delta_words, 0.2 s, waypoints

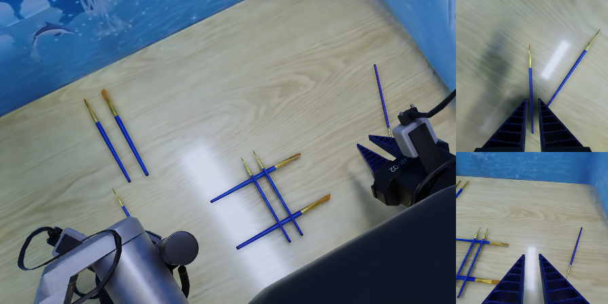R 214 763 253, -49 57 65, 80 1 60, 23. L -148 835 66, -23 97 12, 42 -1 91, 18. Camera 874, 0 95 30, 100 0 0

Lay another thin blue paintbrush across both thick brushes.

R right 0 close 1 L left 4 down 1 near 2 tipleft 1 open 1
